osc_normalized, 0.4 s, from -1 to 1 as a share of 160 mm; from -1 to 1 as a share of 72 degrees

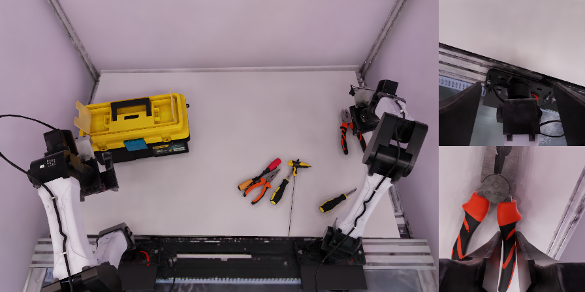R 430 -480 29, 40 3 -92, 23 -97 7, 18. L 131 360 196, 32 10 -94, 31 -95 0, 88. Camera -172 -7 975, 50 3 -87, 1 -100 -3

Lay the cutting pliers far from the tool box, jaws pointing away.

[0.000, 0.003, -0.003, 0.000, 0.000, 0.000, 1.00, 0.000, 0.000, 0.000, 0.000, 0.000, 0.000, -0.99]
